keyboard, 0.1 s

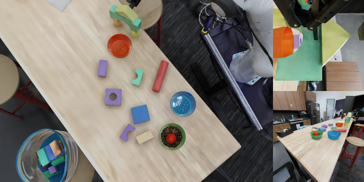R -32 1064 593, -53 0 -85, 0 -100 0, 71. Camera 1243, 0 98 19, 100 0 0

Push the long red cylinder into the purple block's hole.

> d4 r15 w5
